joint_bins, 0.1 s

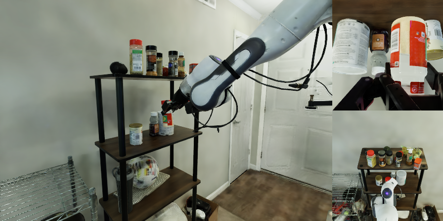R joints 3 4 -2 -127 -6 184 5, 713 32 174, 76 3 -65, -5 100 -1, 52. Camera 122 549 308, 75 -65 -16, -65 -76 0

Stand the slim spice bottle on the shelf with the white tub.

130 135 125 131 128 135 129 35
